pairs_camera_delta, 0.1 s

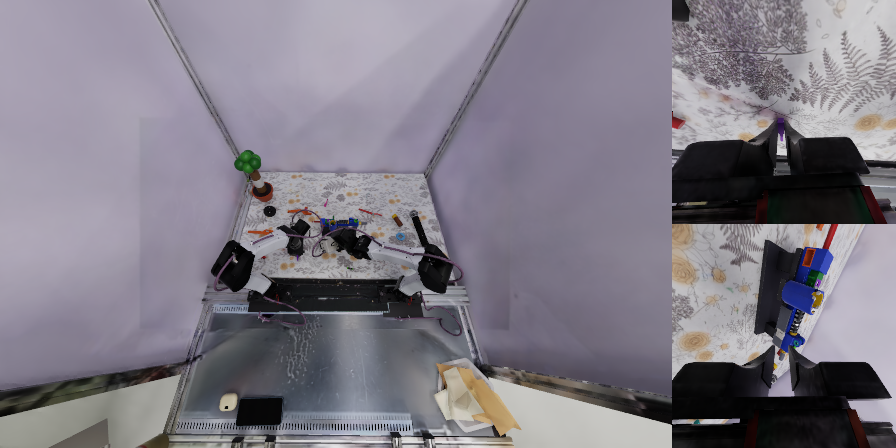R 51 44 951, -27 -21 94, -24 -93 -28, 24. L -197 151 1010, -7 27 96, 100 -3 8, 9. Camera 972, 0 -50 -87

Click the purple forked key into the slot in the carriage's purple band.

R: position x=+50 y=-16 z=-26 rotation rx=+1.4 ry=+1.0 rz=+4.6 grip=-1 | L: position x=+13 y=-46 z=-46 rotation rx=+2.0 ry=+1.5 rz=-0.3 grip=-9
